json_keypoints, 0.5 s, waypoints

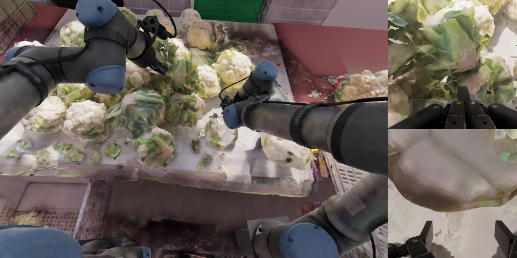R 522 -245 43, 5 19 -98, 61 77 18, 72. L 585 45 284, 34 -36 -87, -74 -68 0, 0. Camera 76 5 760, 48 -9 -87, -10 -99 4
{"right": {"points": [515.5, -267.2, 160.7, 493.9, -280.2, 34.7, 549.8, -208.9, 51.5]}, "left": {"points": [544.7, 88.4, 387.6, 578.0, 37.9, 283.5, 592.9, 51.5, 283.6]}}

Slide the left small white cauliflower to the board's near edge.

{"right": {"points": [494.4, -261.3, 161.0, 470.9, -273.1, 35.3, 532.5, -206.9, 51.0]}, "left": {"points": [544.7, 88.5, 387.5, 578.1, 38.0, 283.4, 592.8, 51.5, 283.5]}}
